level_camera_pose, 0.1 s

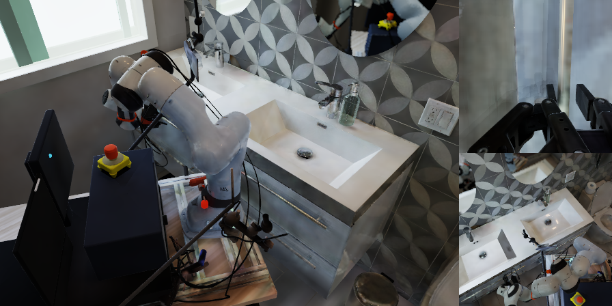R -320 914 1416, 62 64 46, -46 77 -44, 30. Camera 802, 0 62 78, 100 0 0
R420728604562564546454577456030

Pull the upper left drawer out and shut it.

R420729605561564547454577455000
